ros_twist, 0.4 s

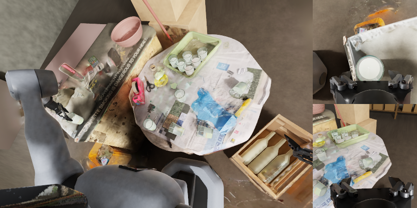R 299 -458 307, 76 29 -58, 35 -94 0, 90. L 305 676 279, -17 12 -98, 60 80 0, 89. Camera 151 -217 868, 36 40 -84, 17 -91 -37

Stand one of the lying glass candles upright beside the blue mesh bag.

right_twist: {linear: {x: 0.000, y: 0.000, z: 0.000}, angular: {x: 0.00, y: 0.00, z: 0.00}}
right_gripper: {position: 0.090}
left_twist: {linear: {x: 0.001, y: -0.003, z: 0.014}, angular: {x: -0.01, y: 0.00, z: 0.00}}
left_gripper: {position: 0.090}
